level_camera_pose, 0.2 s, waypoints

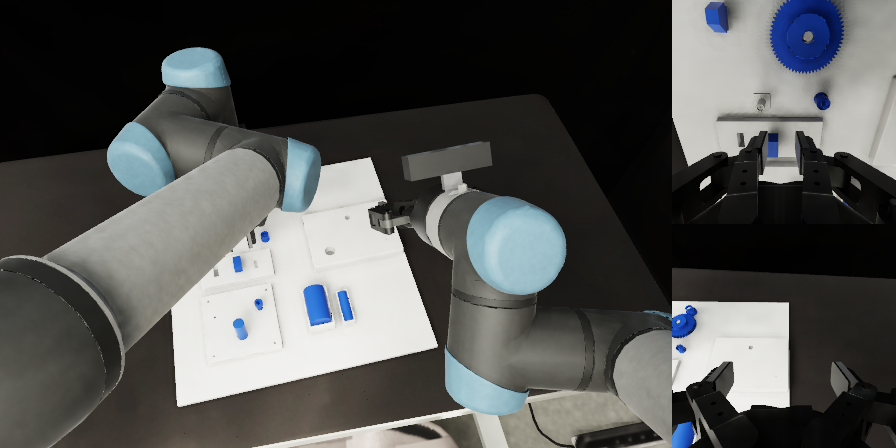R 101 574 431, -16 70 69, 97 0 23, 85. L -161 697 455, 5 98 -21, 97 0 23, 25. Camera 756, -1 82 57, 100 1 0
R525643358484570569597500523085 L460674364505598479597500523025

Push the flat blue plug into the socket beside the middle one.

R525643358484571569597500523085 L467672371500600498597500523025
